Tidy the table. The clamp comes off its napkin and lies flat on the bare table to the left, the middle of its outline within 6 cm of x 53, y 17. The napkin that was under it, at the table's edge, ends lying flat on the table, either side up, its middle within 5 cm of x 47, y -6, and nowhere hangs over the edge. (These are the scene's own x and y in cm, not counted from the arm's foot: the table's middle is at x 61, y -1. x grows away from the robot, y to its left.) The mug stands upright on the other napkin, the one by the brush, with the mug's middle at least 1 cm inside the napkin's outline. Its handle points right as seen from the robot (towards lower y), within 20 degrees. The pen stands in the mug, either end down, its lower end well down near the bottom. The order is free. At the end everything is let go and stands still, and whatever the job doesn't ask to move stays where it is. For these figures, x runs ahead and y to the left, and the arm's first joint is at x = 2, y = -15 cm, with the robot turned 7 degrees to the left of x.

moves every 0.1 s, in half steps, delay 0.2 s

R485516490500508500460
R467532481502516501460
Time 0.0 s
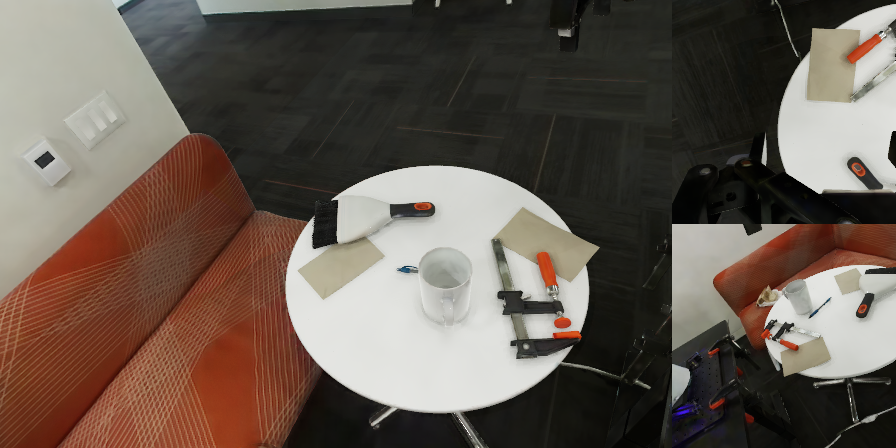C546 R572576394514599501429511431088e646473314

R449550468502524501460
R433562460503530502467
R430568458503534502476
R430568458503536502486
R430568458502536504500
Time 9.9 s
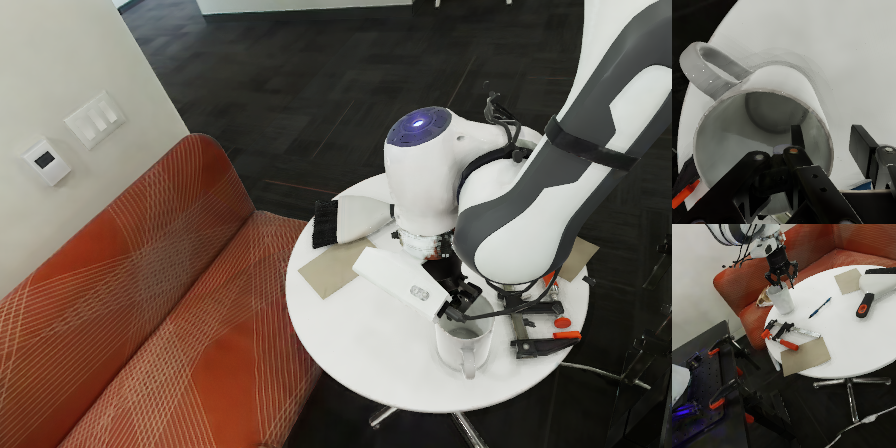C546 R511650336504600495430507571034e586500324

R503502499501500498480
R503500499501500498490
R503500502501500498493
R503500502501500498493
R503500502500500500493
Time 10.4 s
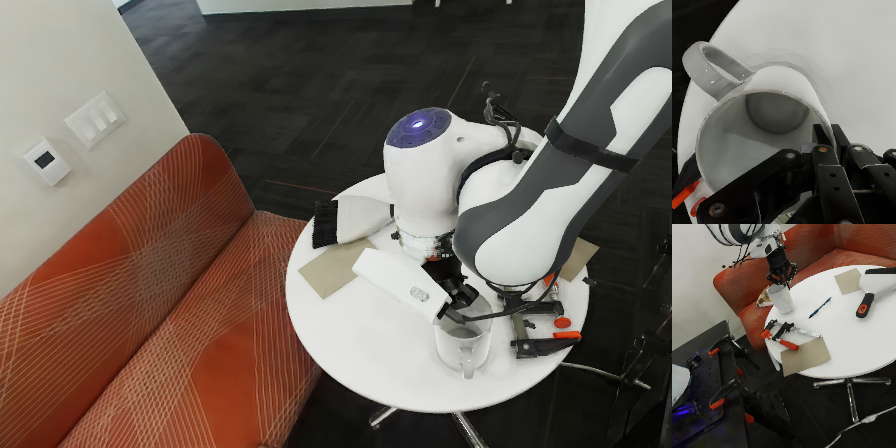C546 R511650336504600495430507571007e586500324

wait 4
R503480502
R503458502
R503440502
R503422499
R501426498
R503438495
R506454494
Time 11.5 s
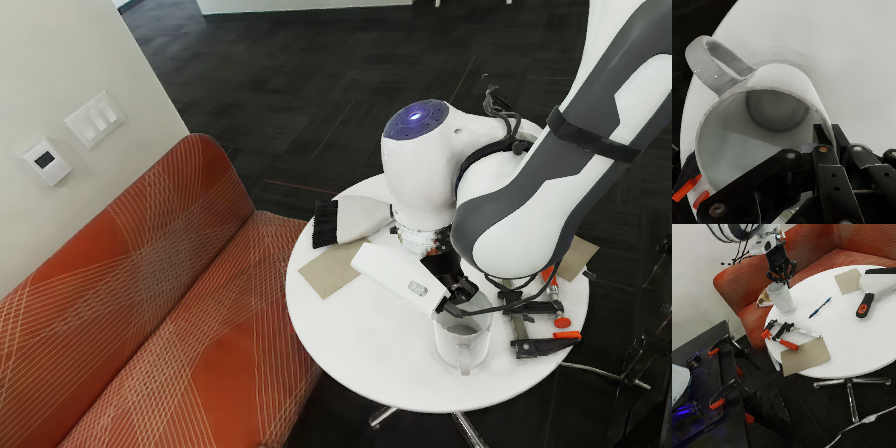C546 R511647337505600495431507572006e588498324

R509468494
R509472494
R509474494
R506474494
R505478496
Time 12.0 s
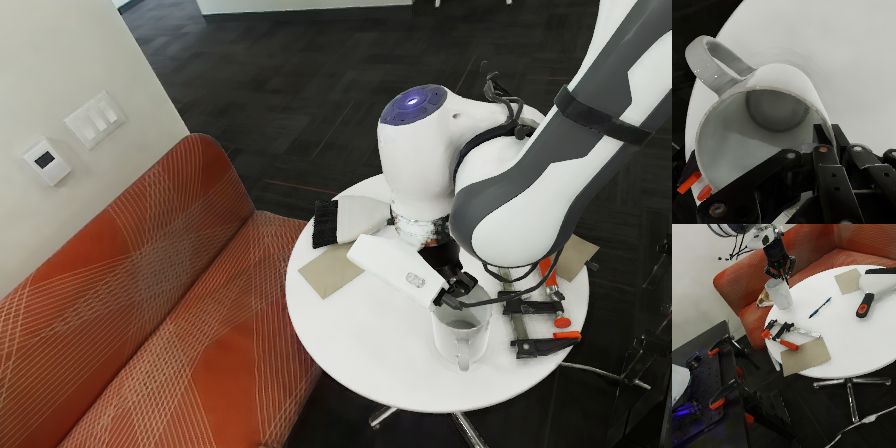C546 R511643337505600495431507572006e590496323

R503486495
R502494497
hold
R498506499
R496506499
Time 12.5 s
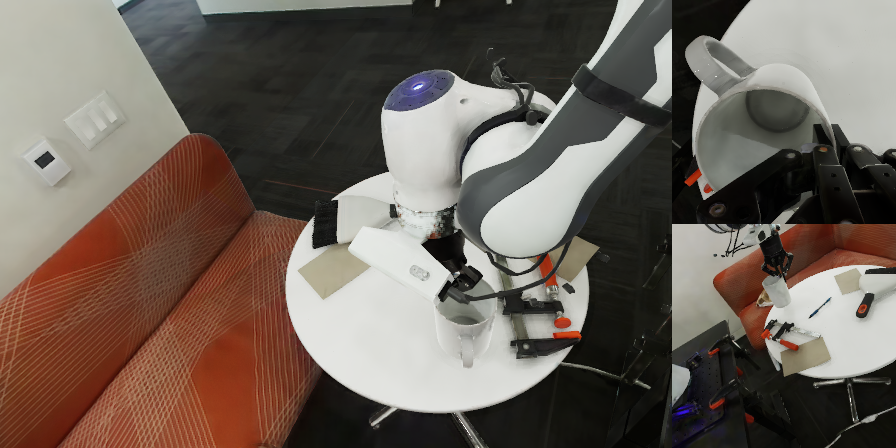C546 R512639336504600495430507571006e592494322

R494506501
R494506501
R494506501
R494506501
R494506501
R494506501
R493504503
R493504503
R493502503
R493500503
R496500502
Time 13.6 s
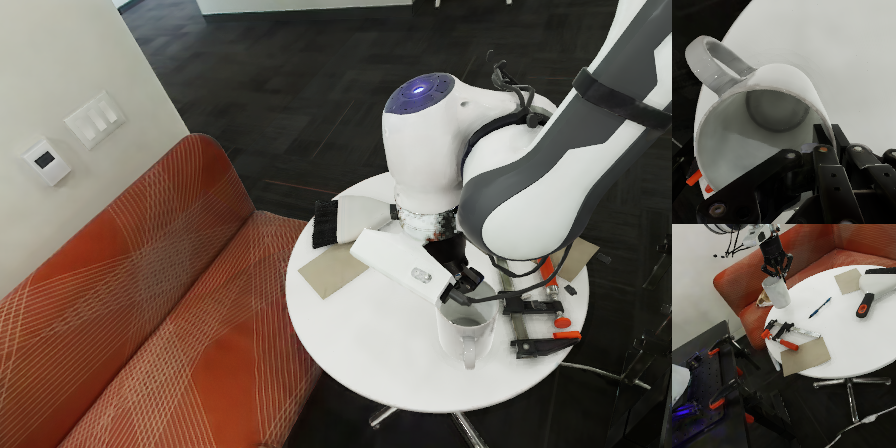C546 R512640336505600495430507571006e592494322

hold
hold
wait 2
R495500504500492500494
R488500507500484500494
R478500512498468499494
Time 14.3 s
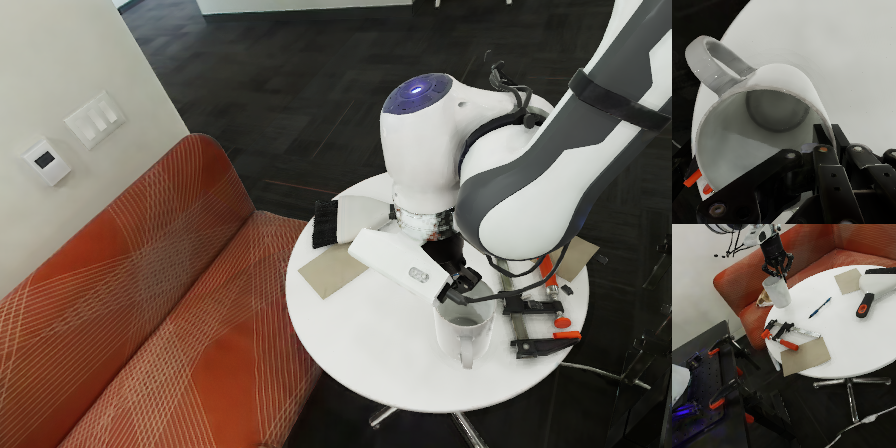C546 R511640336505600495430507571006e592494323

R472500517498456499494
R468500519498446496494
R468502522498442496494
R467502521498440496494
R467502521498440496494
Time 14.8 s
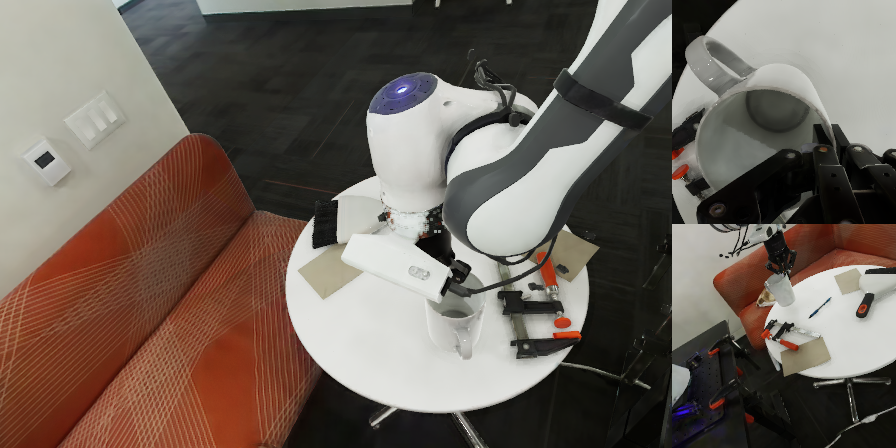C546 R507640339504600497417505556006e590496324

R465502520498440496494
R465502520498438496494
R465502520499438494494
R465502520499438494494
R466502518499438494494
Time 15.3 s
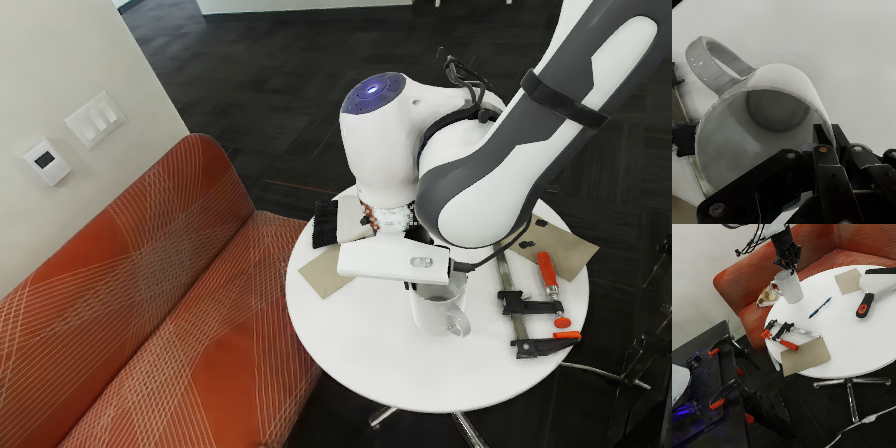C546 R500640343505600499403505524006e587500328

R466504518498438496494
R468504519496438495494
R468504519497438493494
R468502519499438494494
R468502519499438494494
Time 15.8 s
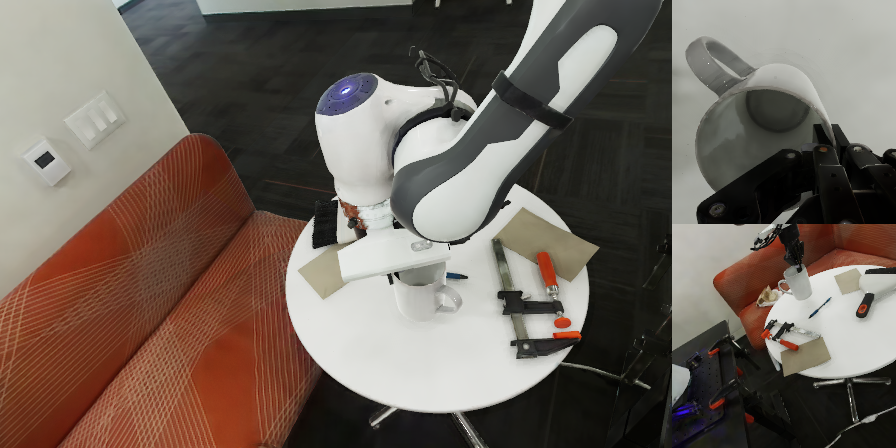C546 R493640347505600502401505488006e585504331

R469504518499438494494
R470504516499438494494
R470504516499436494494
R471504514499436494494
R471504514499436494494
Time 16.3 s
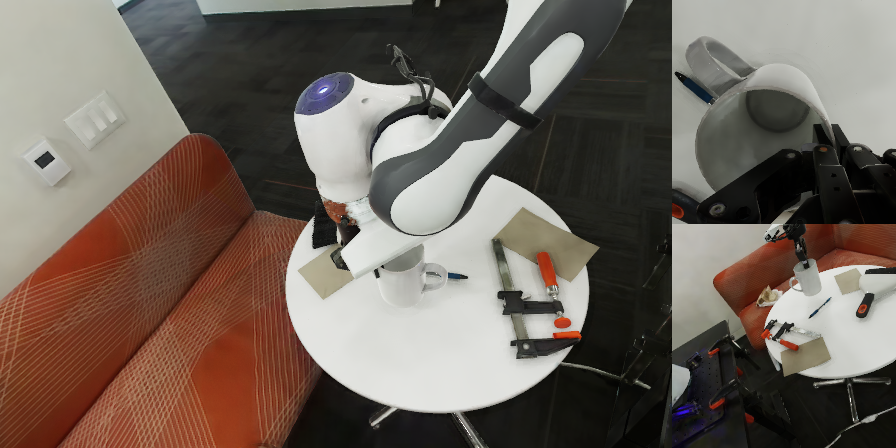C546 R487640351504600504411506454006e582508334

R474504514499438494494
R474504514499438494494
R474502514499438494494
R466502518499436494494
R458502523499436494494
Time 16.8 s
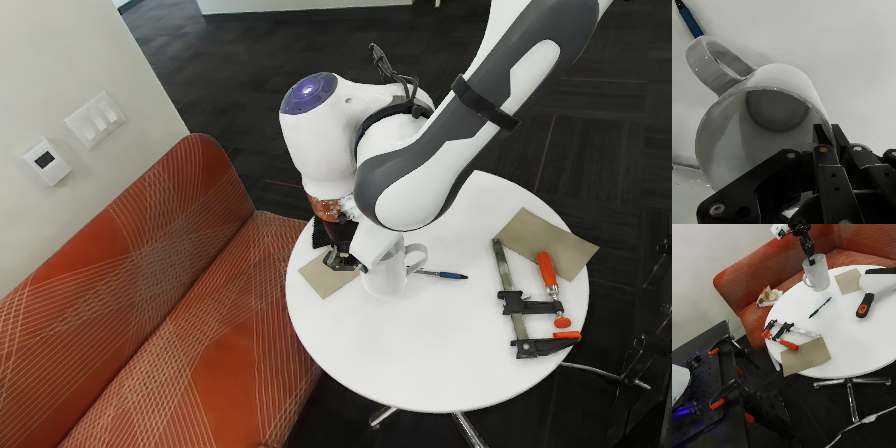C546 R481640355503600506433506426006e580512337

R455504525499436494494
R452506526498438496494
R451508523498438496494
R454508522499436497494
R456508519501436496494
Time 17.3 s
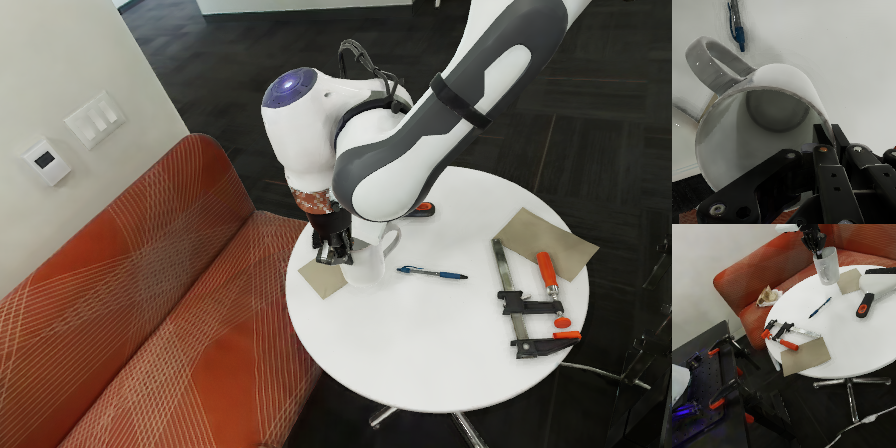C546 R474639360501600507463507407006e578518340

R460510517501436496494
R463512512501436496494
R466514508501436496494
R468526508499444497494
R471532507498454496494
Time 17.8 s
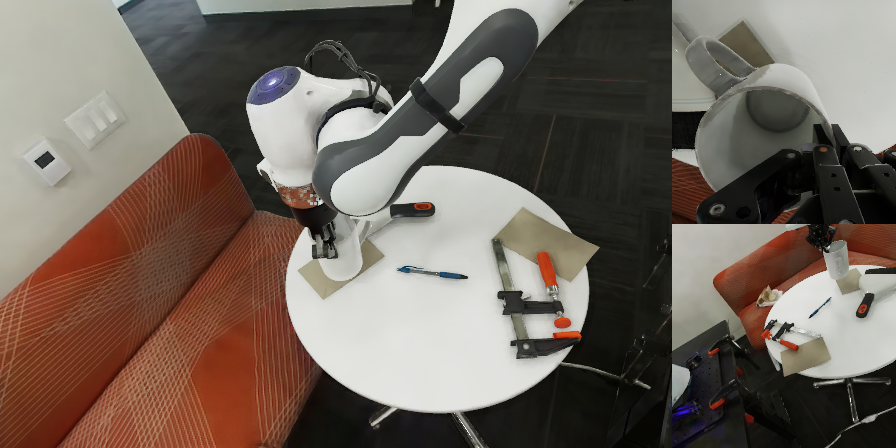C546 R467640364499600507499507400006e576526343

R478530504498468496494
R484532502499478497494
R488530497499484497494
R493528493501488496494
R492526490499490497494
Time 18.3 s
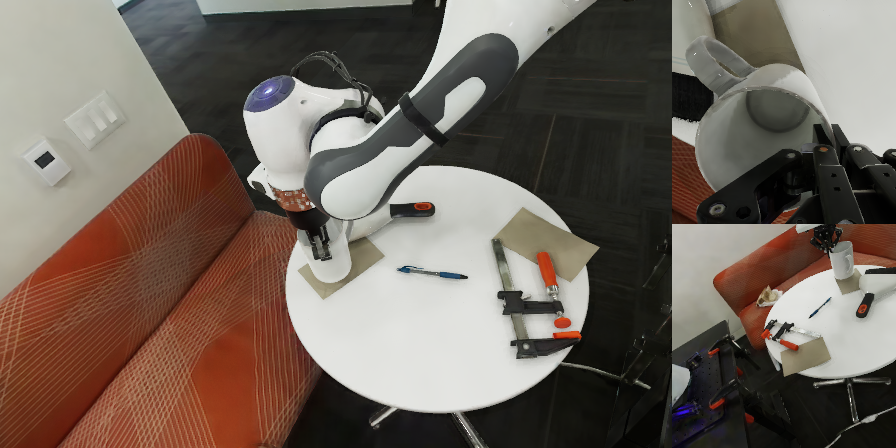C546 R463644367498600507518507402006e574533345

R495524489502490497494
R493522488502490497494
R493522488502490497494
R493516488501490498494
R493510488501490498494
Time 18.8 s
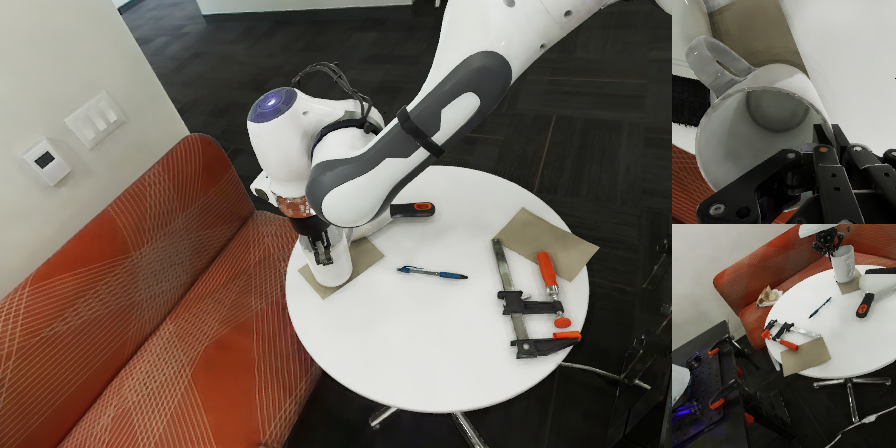C546 R463649367498600506519506402006e573536345

R493506488501490498494
R496508488501490498494
R496508488501490498494
R496508488501490498494
R496506488501492498494
R498506489
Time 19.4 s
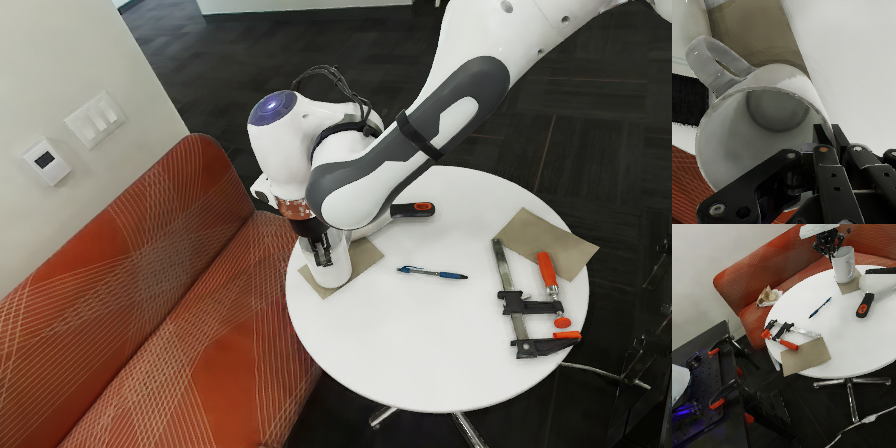C546 R463649367498600506520506402006e573538345

R500506493
R502506497
R503506499
R503506499
R504504501
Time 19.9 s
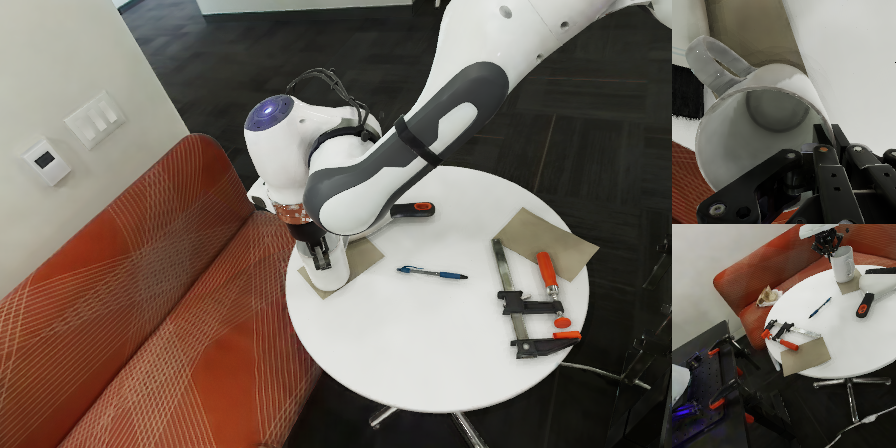C546 R462650366498600507523507403006e572538344

R504504501
R504504501
R504504501
R504504501
R504504501
R504504501
R504504501
R503504499500502500529
R503504499500502500529
R502504501500502500528
R498498499500500500518
R494490498500500500510
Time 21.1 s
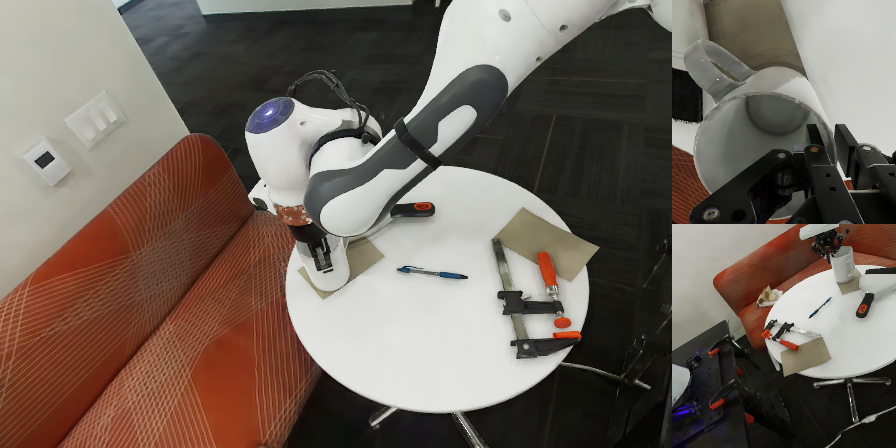C546 R462651366499600507523507403021e572539344

R494488498
R494488498
R497490501
R500494500
R503496499
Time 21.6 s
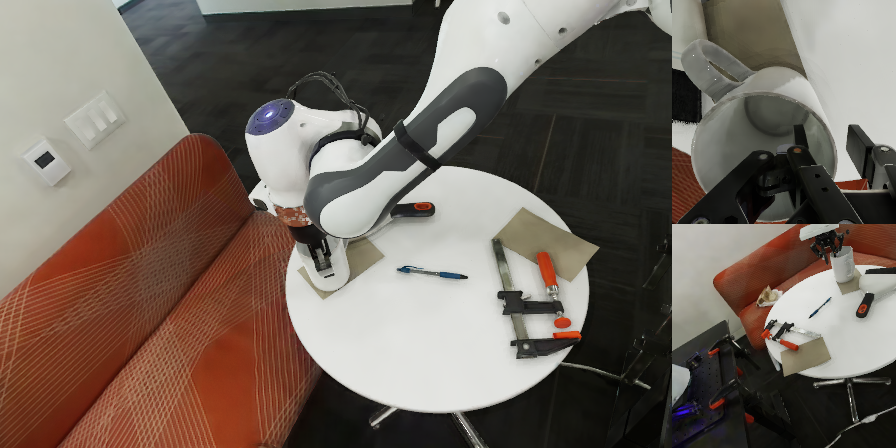C546 R462651366499600507523507403035e572539344

R503498499
R503498499
R503472499
R501446498
R503420499
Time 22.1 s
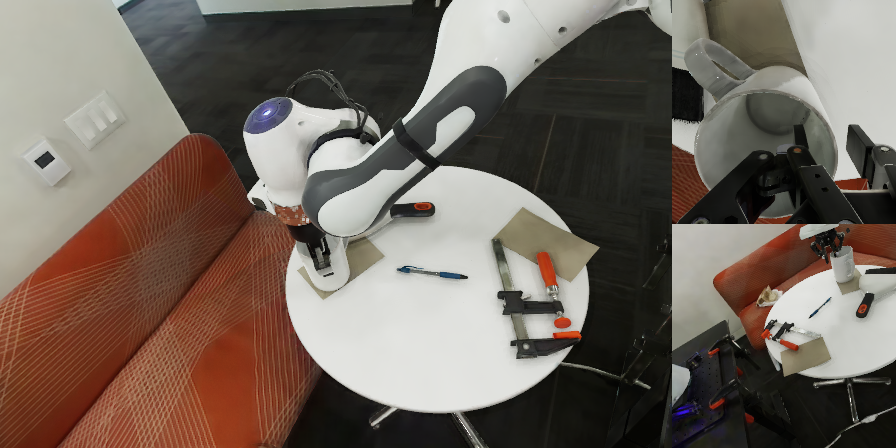C546 R462650366499600507523507403035e572538343

R505402496
R536408500498504496500
R567424504497510491500
R597458509496518485500
R616482513495524482500
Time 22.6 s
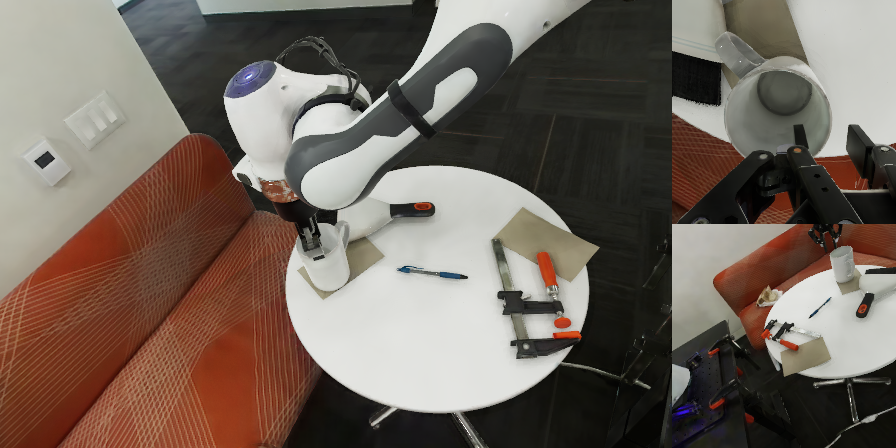C546 R461636367499600507521507403035e574532343

R624500513496528481500
R618526511496530481500
R610544508497532479500
R597554507497530479500
R582566504497532479500
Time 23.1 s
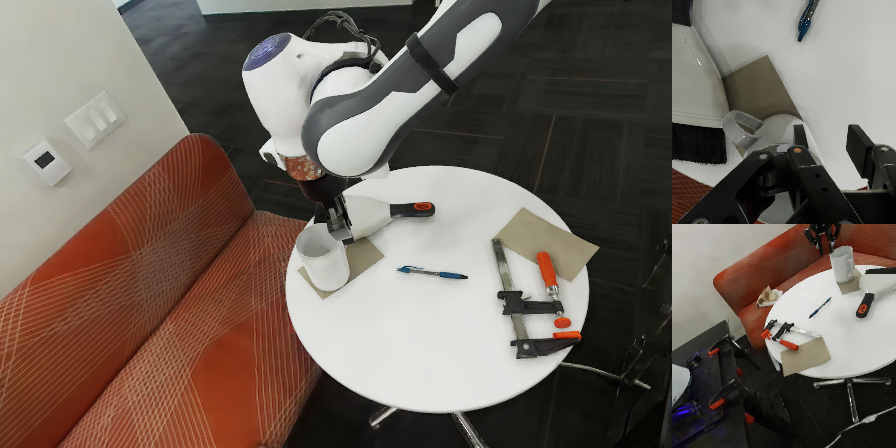C546 R478634370511599503509502400035e579522346

R569574505498532482500
R559584506498534482500
R549594506498532482500
R540592505497530483500
R527584506498526484500
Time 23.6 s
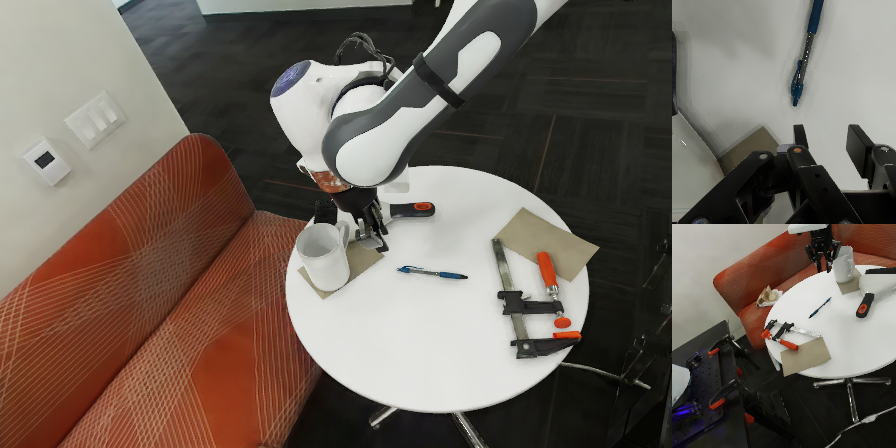C546 R492646371525597497491499400035e579524347

R517570507501522488500
R508556506501518491500
R504546505502516494500
R502540504502514494500
R502534504503512495500
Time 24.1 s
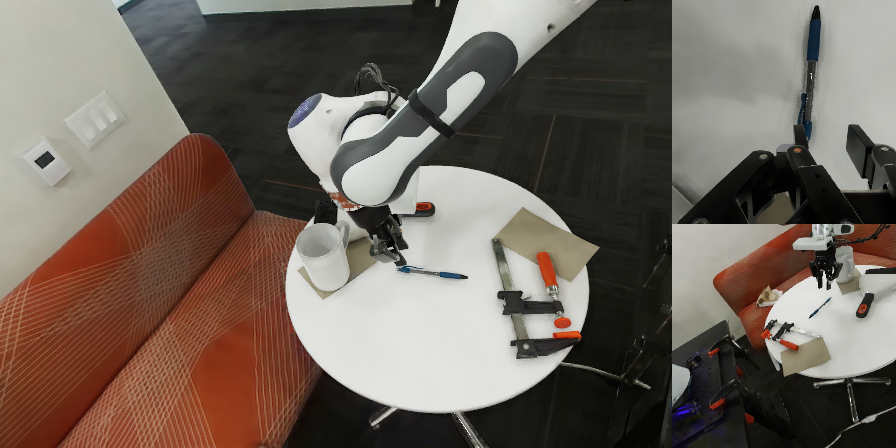C546 R499658371533594491479498402035e577533349

R499532504503512495500
R501532503502510497500
R501532503502510497500
R502532504502510497500
R501526506502510497500
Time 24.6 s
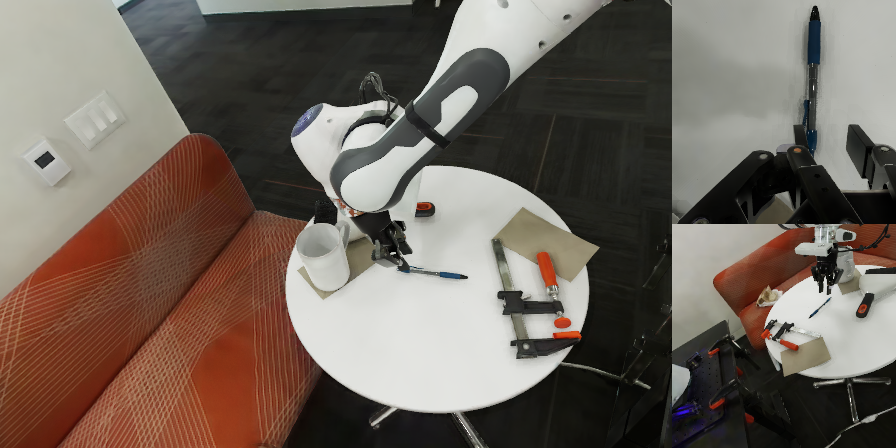C546 R501662372535593489474498403035e576537350

R499520504502508497500
R496516502504506498500
R496514502503506499500
R496512502503504499500
R496512502
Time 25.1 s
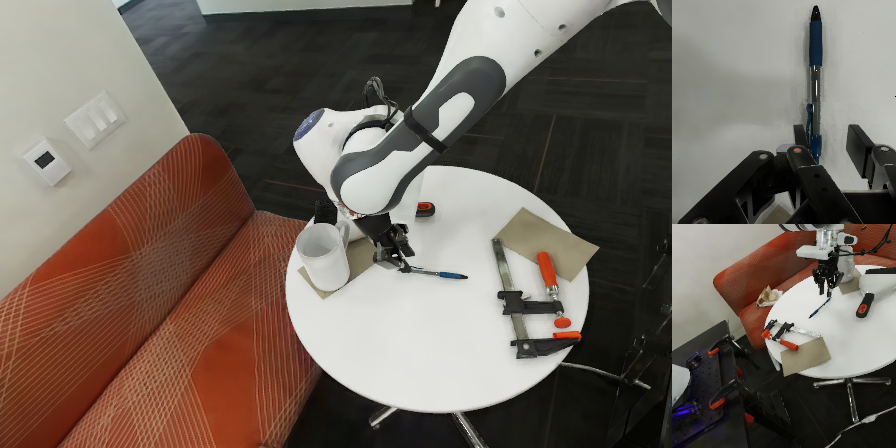C546 R501664372536592488472498404035e575539350

R496512502
R496510502
R499506502
hold
hold
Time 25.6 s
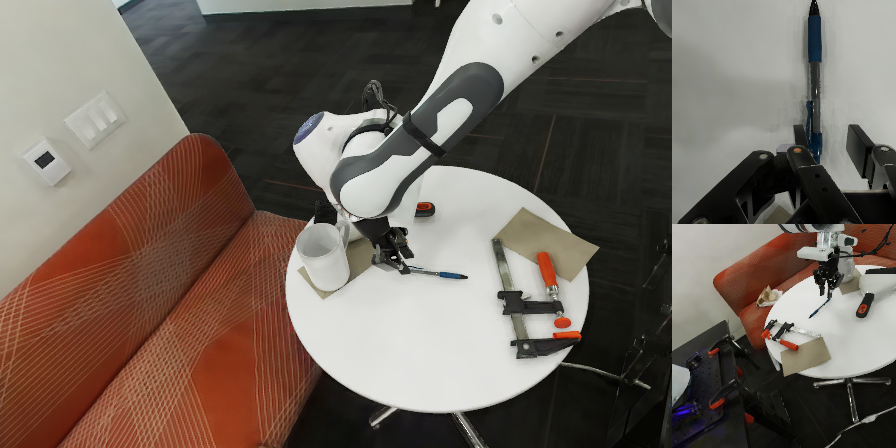C546 R501666372536592488470499405035e575540350

R501496503
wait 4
R504508501
R506518502500498500500
R506526502
R506534502
R503534502
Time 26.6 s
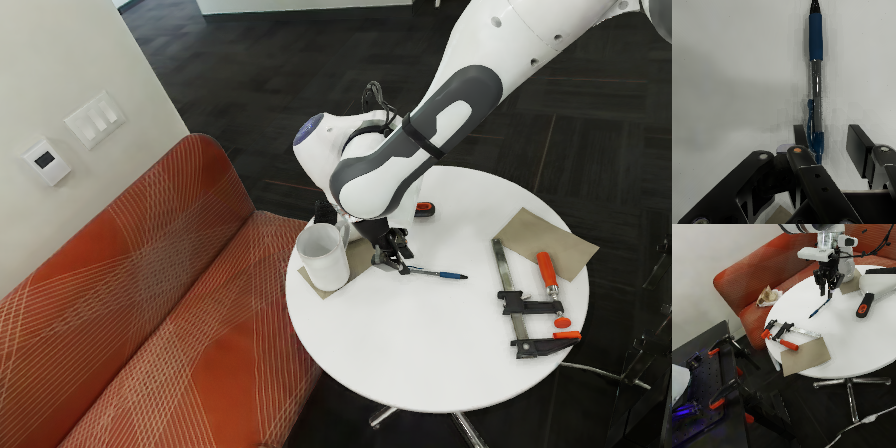C546 R501667372536592488470499405035e575541350

R498530503
R495526504
R492524504502496504500
R491520506504496505500
R489516505504496505500
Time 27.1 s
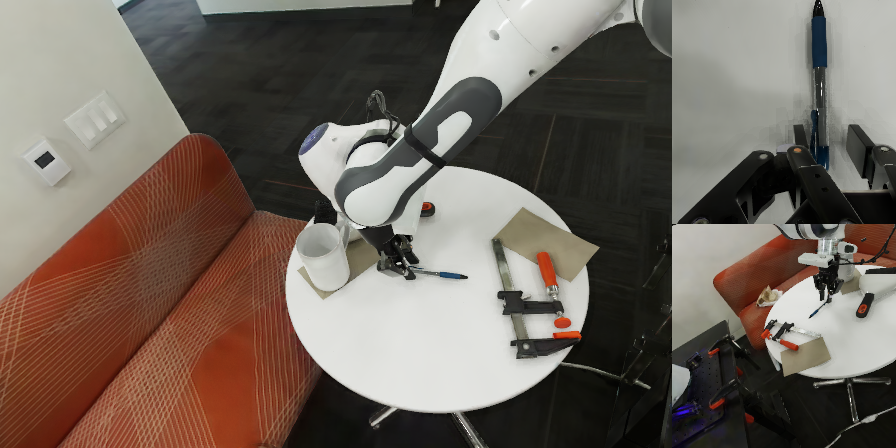C546 R503671371538592487470499405035e574544350

R489512505504496505500
R491510506
R491508506
R491508506
R494508506501498503464
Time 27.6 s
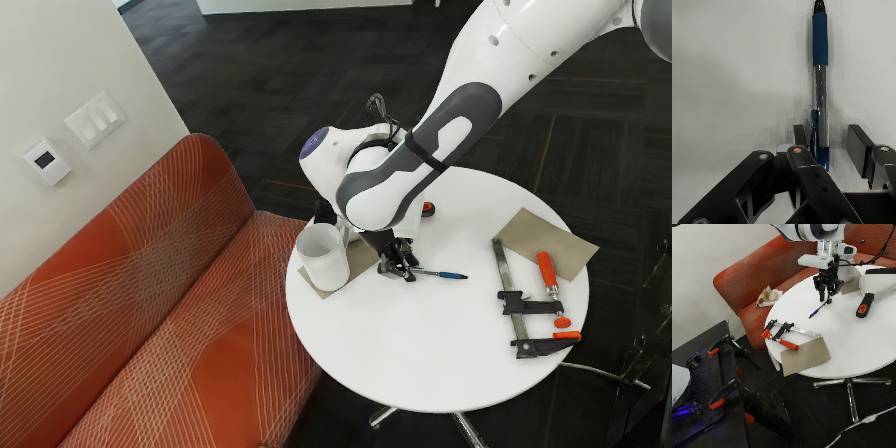C546 R503672371538592488471500404035e574544350

R496506502501500503464
R497506501499500502467
R499508497499500502477
R502508494497500501485
R502508494497500501486
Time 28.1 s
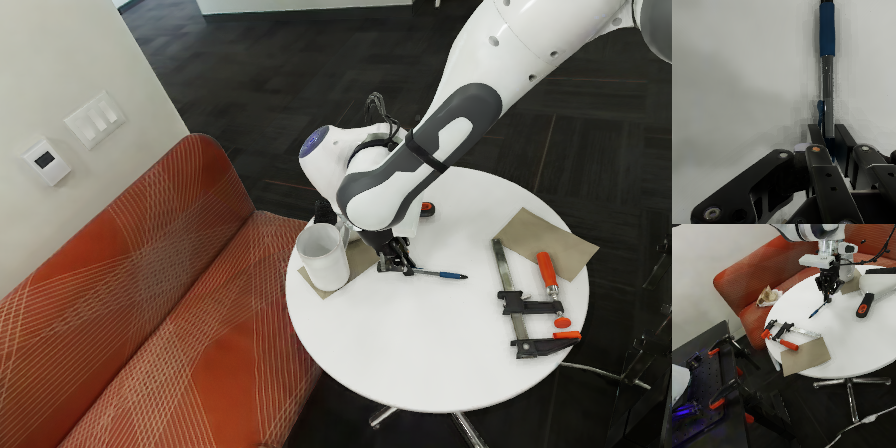C546 R502672373536593490471501404014e574544350

R502508494497500501486
R502508494
R502508494
R502508494
R502508494
R502484494
R502458494
R502438494
R503418495
R507422493
R514436490
R519452486495500497490
R522464486494502494490
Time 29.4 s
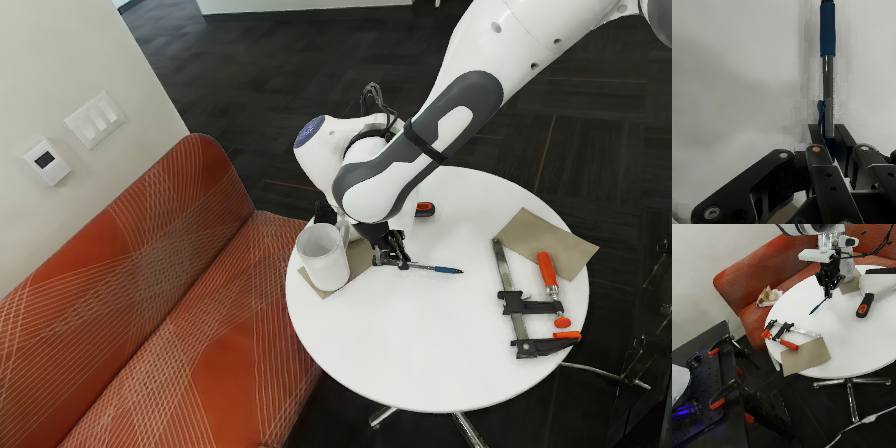C546 R499667374534593491472502404014e574541350

R521468487493502496490
R518468488495502497490
R516470491
R512474493
R509484497
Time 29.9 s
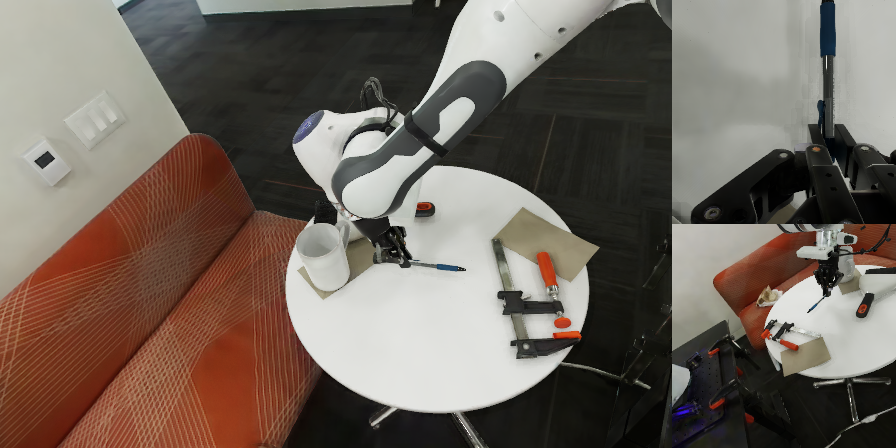C546 R501664373535593490471501404014e575538349

R504494498
hold
R497508501
R494508501
R493506503
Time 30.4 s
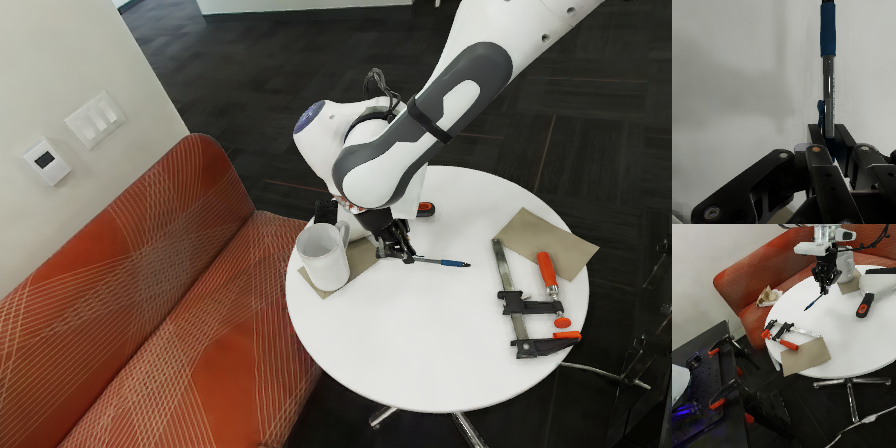C546 R503661372536593489471500404014e576535350

R493506503
R493506503
R493506503
R493506503
R493506503
R483490503501496510490
R473472504501494517490
R462442503502490530490
R462414503503486538490
R465390503503484545490
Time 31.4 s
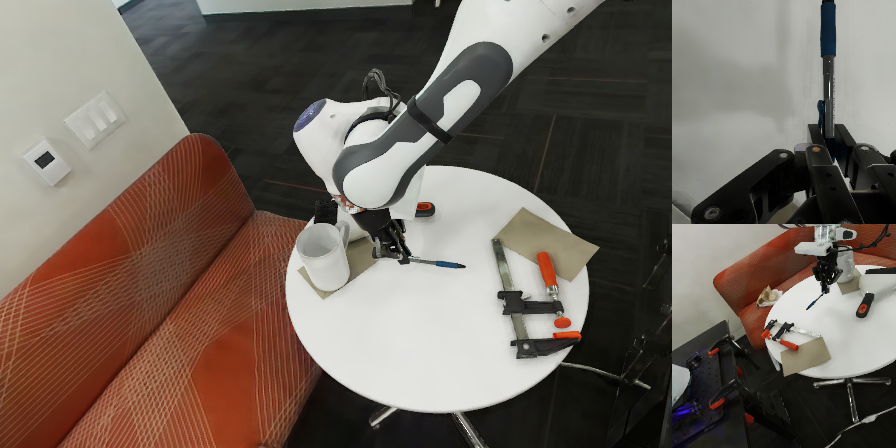C546 R499660372531594490472499404014e577533350

R471378500503482545490
R478374497504480548490
R483378493504480548490
R484382492504480548490
R484386492505482547490
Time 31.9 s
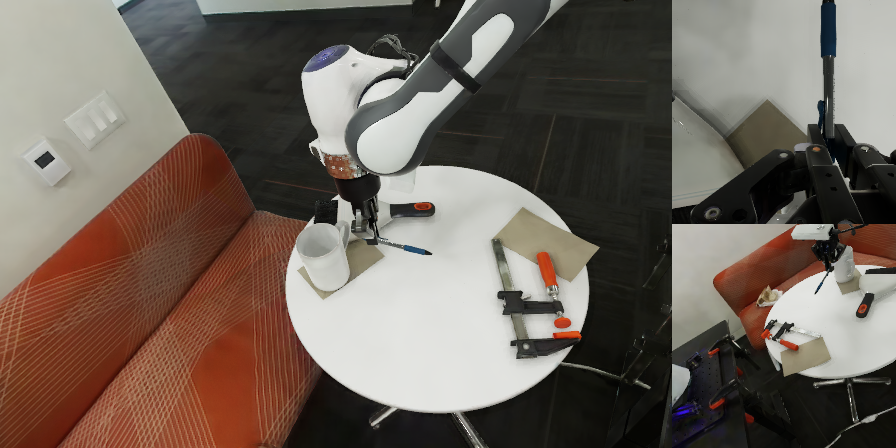C546 R485643375501600493482493402014e584519352

R481388492505482547490
R479390491505482547490
R478394493504480548490
R477400494504480548490
R478412497506480549490
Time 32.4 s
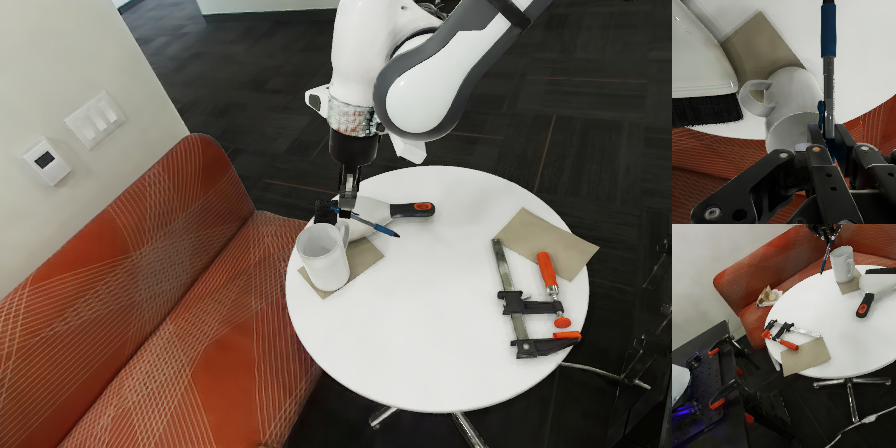C546 R475623375469595493496491400014e595507354

R476422496507482548490
R462438496507482548490
R443450496506482545490
R446468495503486535490
R437496497501488534490
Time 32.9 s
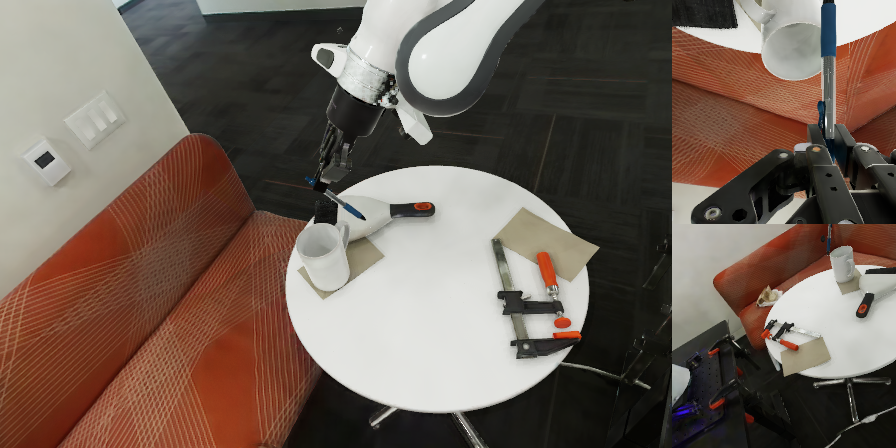C546 R467607376442581491509495401014e603504361

R428514500502488537490
R434526502502490530490
R446534505501492524490
R462536506502494516490
R474532507501496510490
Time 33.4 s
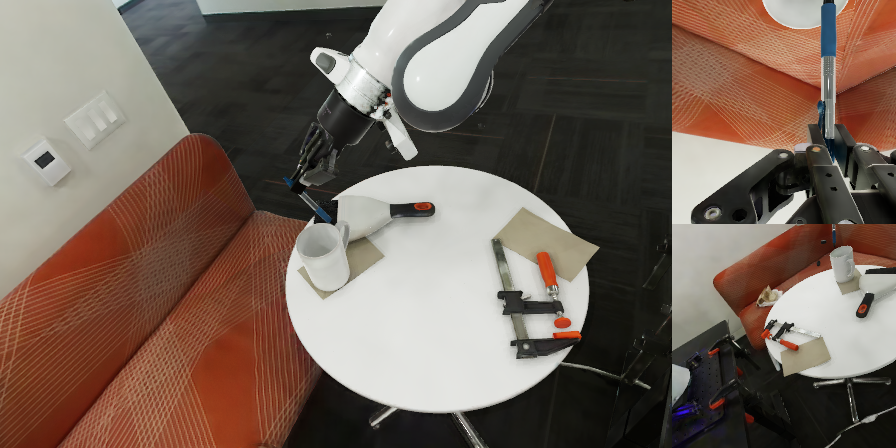C546 R458606375428569487516498401014e603514369

R483530503503496507490
R487530501502496504490
R488544499504498505490
R489560498
R489580498
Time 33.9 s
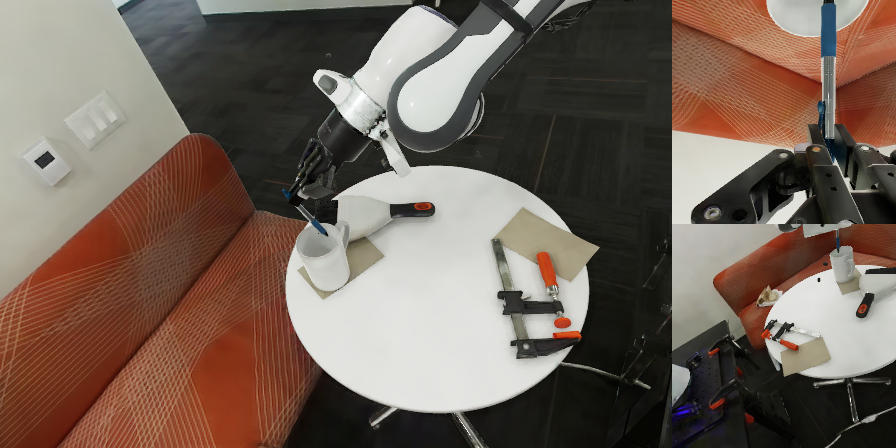C546 R455614375426565485517498402014e601524373

R488596499
R487580501
R486574503506498502490
R486564503506498502490
R486558503506498502490
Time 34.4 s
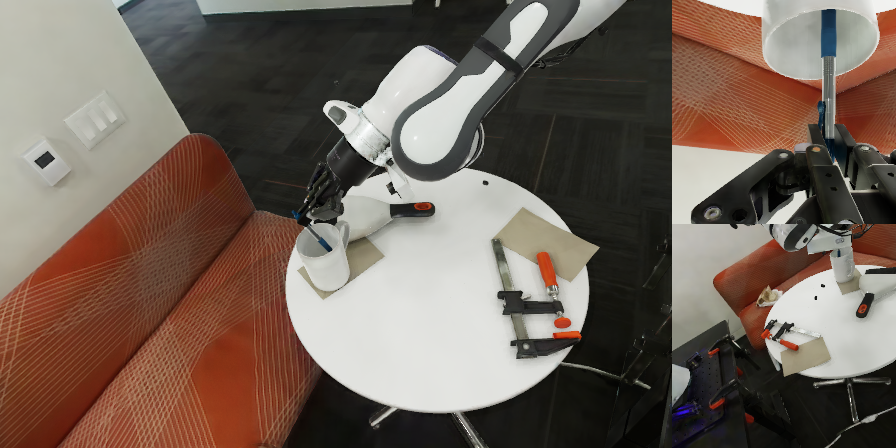C546 R455627375425565485517497402014e599533375

R486552503506498502490
R489546502506498502490
R489538502506498502490
R489532502508498503490
R490528501509498501490
